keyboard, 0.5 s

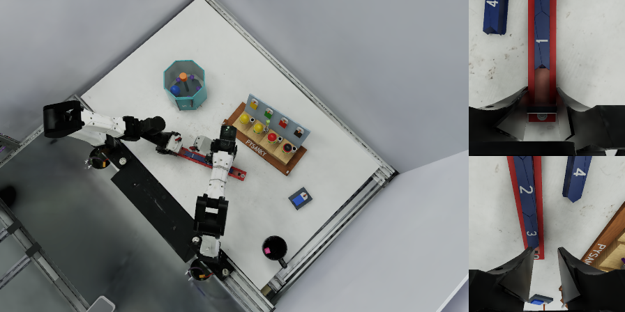R -34 1418 301, -19 98 11, 39 -3 92, 34. L -238 1468 356, 71 64 -29, -37 0 -93, 40. Camera 1487, 0 98 22, 100 0 0

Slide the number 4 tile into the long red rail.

R> a25 r6 w42 i2 e2 j5 z8 L> x40
